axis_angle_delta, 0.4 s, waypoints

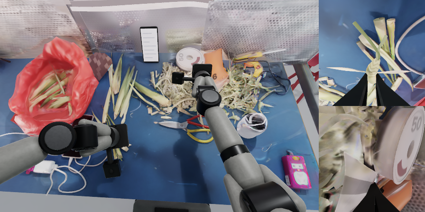R 681 -101 45, 76 0 -65, 65 0 76, 0. L 386 184 73, 25 5 -97, -18 98 0, 10. Camera 227 0 638, 45 8 -89, 5 -100 -6

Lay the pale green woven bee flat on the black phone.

right position: -0.6 0.3 0.1; rotation: -0.06 -0.97 0.23 0.8
left position: 0.1 14.2 -0.4; rotation: -0.01 0.02 1.00 21.5; gripper: 1.1
